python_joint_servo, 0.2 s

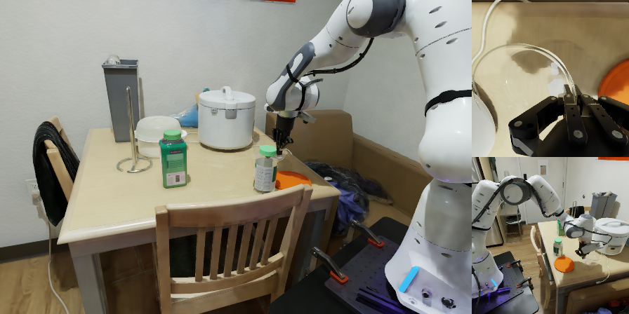R joints -12 33 -7 -109 7 148 -97, 620 -223 66, 10 -4 -99, -94 31 -11, 8. Camera -59 642 516, 67 -62 -41, -66 -75 6
arm.servo_j([-0.218, 0.570, -0.130, -1.909, 0.119, 2.585, -1.697])
arm.gripper.move(0.008)

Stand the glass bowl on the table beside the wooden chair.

arm.servo_j([-0.234, 0.613, -0.120, -1.864, 0.132, 2.592, -1.710])
arm.gripper.move(0.000)
